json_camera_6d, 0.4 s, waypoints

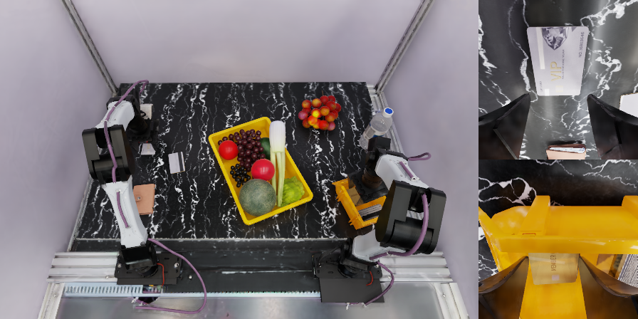R 403 116 997, 25 42 87, 31 82 -48, 55. L -354 -48 1115, 1 35 94, 100 0 -1, 65. Camera 963, -1 -50 -86
{"right": {"position": [0.403, 0.116, 0.997], "rotation": [0.918, -0.389, -0.073, 0.309, 0.820, -0.482], "gripper": 0.055}, "left": {"position": [-0.354, -0.048, 1.115], "rotation": [0.006, -0.936, 0.351, 1.000, 0.002, -0.012], "gripper": 0.065}}

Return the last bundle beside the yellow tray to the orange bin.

{"right": {"position": [0.403, 0.119, 1.000], "rotation": [0.913, -0.404, -0.061, 0.322, 0.803, -0.501], "gripper": 0.045}, "left": {"position": [-0.353, -0.048, 1.115], "rotation": [0.003, -0.937, 0.349, 1.000, -0.001, -0.009], "gripper": 0.066}}
